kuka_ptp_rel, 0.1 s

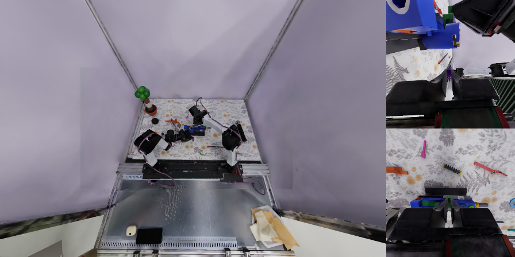R joints 40 113 96 -47 20 37, 372 -38 122, 55 2 -84, -1 -100 -3, 9. L joints -32 101 21 68 34 -76, 242 11 97, 39 -90 -17, -5 -20 98, 9. Camera -175 -4 972, 50 0 -87, 1 -100 0

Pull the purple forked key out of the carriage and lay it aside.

R: PTP_REL {A1 -0.04, A2 -0.13, A3 -0.24, A4 0.15, A5 -0.18, A6 -0.27}
R: GRIP(0.0)
L: GRIP(0.0)
